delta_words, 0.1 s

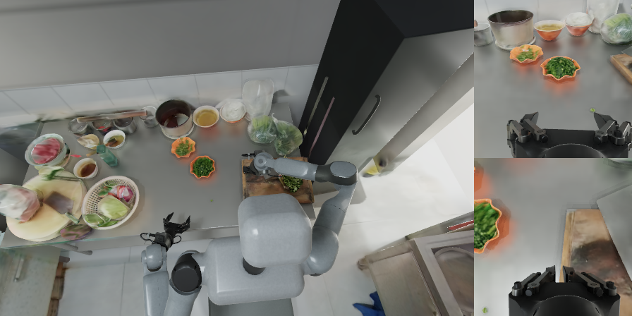R 16 1318 632, -30 91 27, 95 27 15, 14. L -314 1239 358, 16 57 80, 98 -1 -19, 89. Camera 1430, -2 87 48, 100 2 0

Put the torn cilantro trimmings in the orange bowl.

R right 34 down 3 near 11 tipnear 2 cw 6 tipright 4 open 1
